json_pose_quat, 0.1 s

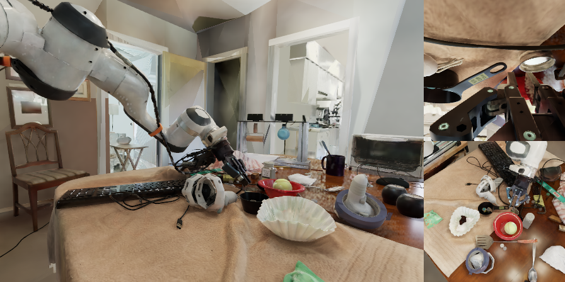R 748 59 39, 17 -67 -72, 96 27 -3, 17. Camera 168 -378 244, 68 73 -9, 73 -68 2
{"arm": {"position": [0.748, 0.059, 0.039], "rotation": [0.290, 0.556, 0.742, -0.237], "gripper": 0.017}}

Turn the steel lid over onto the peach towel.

{"arm": {"position": [0.754, 0.059, 0.031], "rotation": [0.299, 0.564, 0.734, -0.235]}}
